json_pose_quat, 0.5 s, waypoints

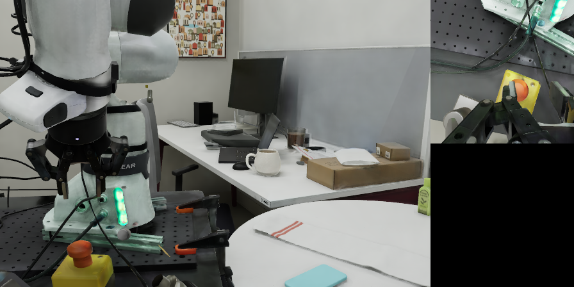R -25 -231 295, -11 46 -88, 98 19 -2, 42. Camera 118 -830 486, 9 98 -20, 100 -10 0
{"arm": {"position": [-0.025, -0.231, 0.295], "rotation": [0.196, -0.618, -0.747, -0.148], "gripper": 0.042}}

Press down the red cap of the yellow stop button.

{"arm": {"position": [-0.016, -0.229, 0.309], "rotation": [0.201, -0.617, -0.744, -0.157], "gripper": 0.088}}
